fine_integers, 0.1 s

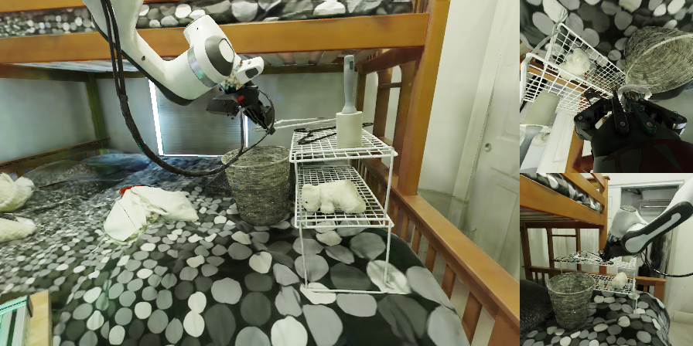R 726 144 392, 61 -6 -79, 7 100 -2, 12. Camera 217 -476 507, 57 76 -30, 80 -61 -1
72611,14405,39169,757,24787,-566,1215

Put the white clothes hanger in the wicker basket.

68802,15409,42184,58,25202,908,0
